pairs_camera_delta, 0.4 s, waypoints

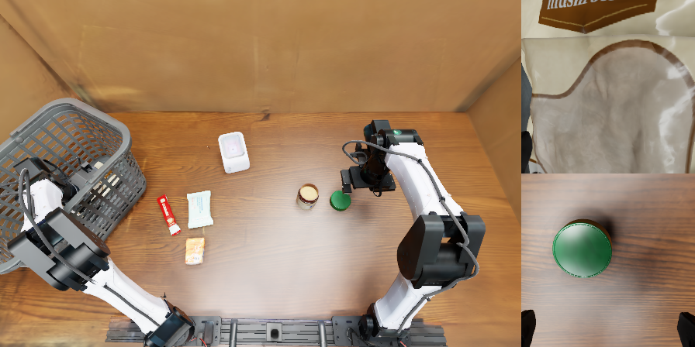R 295 47 807, 0 47 88, 100 -2 1, 92. L -567 71 869, -19 12 98, 80 60 8, 95. Camera 858, -1 -47 -88

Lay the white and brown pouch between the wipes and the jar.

R: position x=+0 y=+0 z=+0 grip=+1 | L: position x=-1 y=-16 z=-23 rotation rx=+1.5 ry=-1.0 rz=+0.9 grip=-8
